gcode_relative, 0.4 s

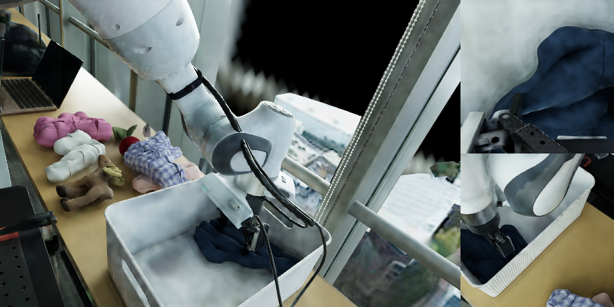R 691 -82 43, -2 0 -100, -2 100 1, 88. Camera 293 -411 554, 61 63 -48, 78 -58 22

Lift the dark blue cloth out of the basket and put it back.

G91 G1 X-0.1 Y-0.1 Z-4.2 A-0.1 B0.2 C0.2 S48.5
